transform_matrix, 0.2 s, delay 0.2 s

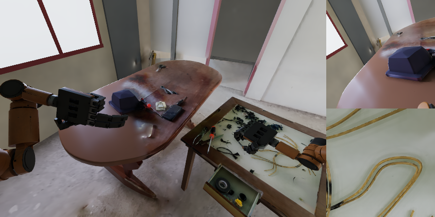R 697 -519 12, 12 -5 -99, -99 -1 -12, 42, tips -95 -76 147, -105 -126 149, -72 -132 149, -37 -90 41, -19 -109 35. L 630 314 305, 85 0 -53, 16 -95 27, 151, tips -94 46 167, -183 208 115, -160 232 110, -37 91 42, -19 109 35. Base. Camera 91 -2 739, 80 0 -60, 2 -100 1
right matrix: 0.002 -0.992 0.123 0.697 -0.999 -0.008 -0.048 -0.519 0.049 -0.123 -0.991 0.012; gripper: 0.042; thumb: -0.095 -0.076 0.147; index: -0.105 -0.126 0.149; middle: -0.072 -0.132 0.149; ring: -0.037 -0.090 0.041; little: -0.019 -0.109 0.035
left matrix: 0.503 0.163 0.849 0.630 0.314 -0.949 -0.004 0.314 0.805 0.269 -0.528 0.305; gripper: 0.151; thumb: -0.094 0.046 0.167; index: -0.183 0.208 0.115; middle: -0.160 0.232 0.110; ring: -0.037 0.091 0.042; little: -0.019 0.109 0.035
base: 0.000 0.000 0.000

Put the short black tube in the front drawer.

right matrix: 0.003 -0.993 0.122 0.695 -0.999 -0.009 -0.048 -0.519 0.048 -0.122 -0.991 0.012; gripper: 0.040; index: -0.106 -0.126 0.148; middle: -0.072 -0.132 0.148; ring: -0.038 -0.091 0.042
left matrix: 0.502 0.164 0.849 0.630 0.316 -0.949 -0.004 0.314 0.805 0.270 -0.528 0.305; index: -0.183 0.207 0.115
